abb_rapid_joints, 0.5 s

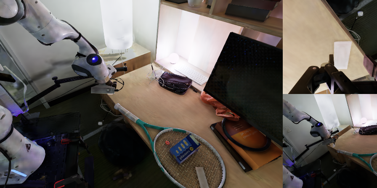R joints 62 29 -15 -129 83 164 -104, 402 397 49, 10 38 -92, -96 27 1, 56. Camera 432 -379 715, 19 70 -69, 97 -26 0
MoveAbsJ [62.3,28.9,-14.7,-128.6,83.1,163.8,-104.5], vmax, fine, tool0;
g_MoveTo 56.2;

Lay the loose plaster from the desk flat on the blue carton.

MoveAbsJ [65.8,32.8,-17.1,-125.4,76.6,166.1,-89.2], vmax, fine, tool0;
g_MoveTo 62.0;
